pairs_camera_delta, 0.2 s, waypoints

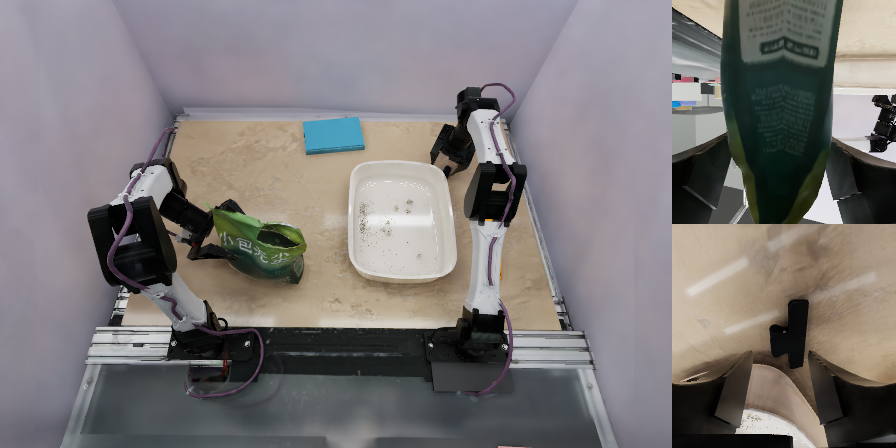R 323 -174 1108, -2 29 96, 89 45 -11, 60. L -222 39 864, 70 53 48, 26 -82 51, 88. Camera 929, 0 -49 -87

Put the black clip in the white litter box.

R: position x=+0 y=+2 z=+2 rotation rx=-0.2 ry=-0.1 rz=-0.1 grip=+1 | L: position x=+0 y=+0 z=+0 grip=+1
